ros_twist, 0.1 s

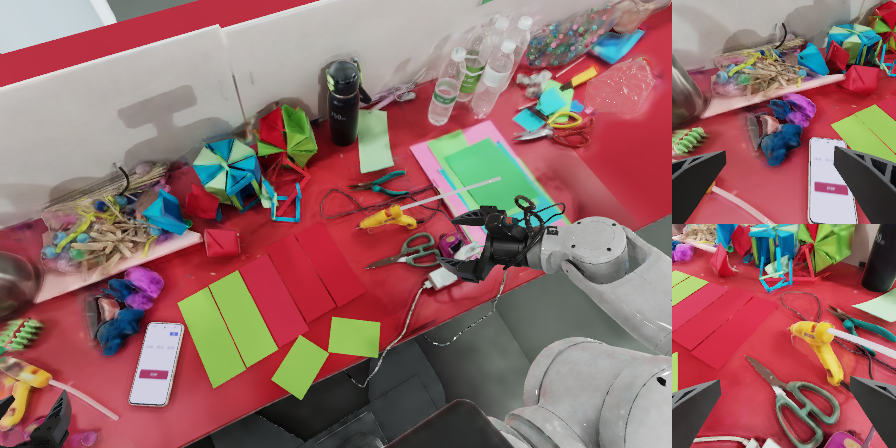R 283 -349 163, 66 47 -59, 56 -83 -2, 89. L 359 402 222, 74 -33 -59, -41 -91 0, 90. Camera 114 7 892, 39 -21 -90, -48 -88 0

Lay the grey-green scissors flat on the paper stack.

right_twist: {linear: {x: 0.063, y: 0.171, z: -0.134}, angular: {x: -0.17, y: 0.05, z: 0.69}}
right_gripper: {position: 0.089}
left_twist: {linear: {x: 0.000, y: 0.000, z: 0.000}, angular: {x: 0.00, y: 0.00, z: 0.00}}
left_gripper: {position: 0.090}
